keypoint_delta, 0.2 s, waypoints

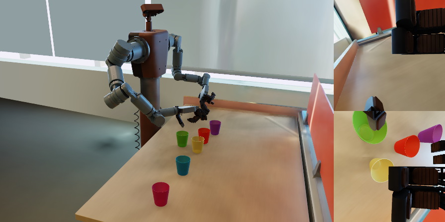R 146 686 1661, 12 99 -8, -99 12 -6, 113, tips -76 -53 120, -109 -178 111, -87 -195 105, -14 -82 62, 6 -92 53. L 360 755 2215, 89 46 -3, -9 11 -99, 146, tips -81 47 121, -118 210 87, -92 222 82, -12 83 61, 8 92 53. Base. Head -31 54. Camera 842, 0 34 94, 100 0 0

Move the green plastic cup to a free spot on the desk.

R490500513505498496495502512t501499500i500501500m500501500r500500500l500500500 L500500500499500496500500505t501500500i500500500m500500500 B500500500 E500499
